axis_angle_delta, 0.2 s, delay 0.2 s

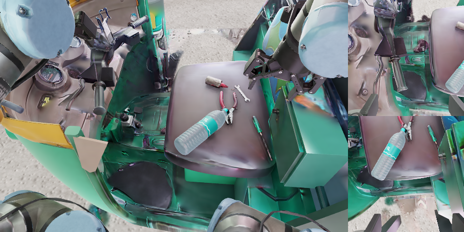R 317 -162 449, 24 13 -96, -18 -97 -17, 88. L 372 300 537, 50 1 -87, 0 -100 -1, 87. Camera -122 1 840, 67 10 -74, 9 -99 -5

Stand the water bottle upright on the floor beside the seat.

right position: 9.2 0.6 -1.6; rotation: 0.18 0.86 -0.47 20.7
